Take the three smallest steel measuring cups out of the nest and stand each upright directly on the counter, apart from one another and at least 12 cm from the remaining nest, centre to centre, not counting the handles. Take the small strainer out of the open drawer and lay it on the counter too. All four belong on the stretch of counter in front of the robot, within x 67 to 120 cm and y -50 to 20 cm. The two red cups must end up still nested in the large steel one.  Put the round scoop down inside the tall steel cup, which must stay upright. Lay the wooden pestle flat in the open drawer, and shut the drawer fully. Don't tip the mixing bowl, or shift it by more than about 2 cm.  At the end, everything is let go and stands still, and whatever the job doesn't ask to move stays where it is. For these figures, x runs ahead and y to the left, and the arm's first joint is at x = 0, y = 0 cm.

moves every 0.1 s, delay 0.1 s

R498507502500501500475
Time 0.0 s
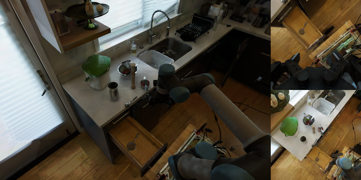C547 R540697394500600497600500504085

R496514503500502500475
R490534507500504500475
R484552510500507500490
R478572514500509500489
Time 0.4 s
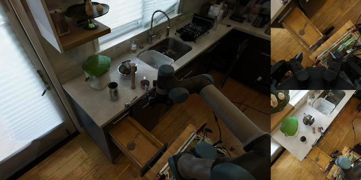C547 R539701396500600497600500502060

R473587517500511500500
R470597518500512500500
R469602519500513499500
R469605519500514499500
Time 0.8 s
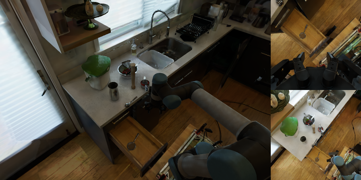C547 R532721401500600498600500493060

R469606518500514499500
R469607518500514499500
R469607518500514500500
R469607518500514500500
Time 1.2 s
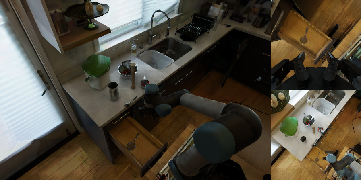C547 R524746406500600499598500481060

R469607518500514500500
R469607518500513499500
R469607517500513499500
R469607518500513499500
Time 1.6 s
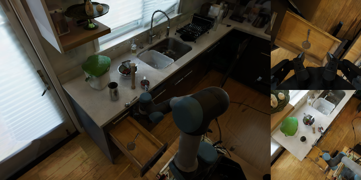C547 R516771412500600499595500470060

R469606518500514499500
R470607518500513500500
R471607518500513500500
R475609515500511500500
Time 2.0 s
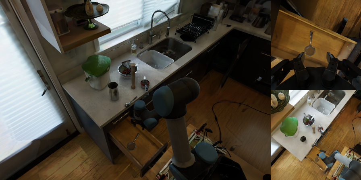C547 R508796417500600500591500460060

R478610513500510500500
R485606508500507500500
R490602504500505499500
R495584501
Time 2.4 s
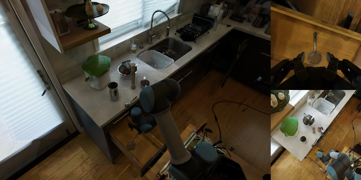C547 R503821420500600500588500453060

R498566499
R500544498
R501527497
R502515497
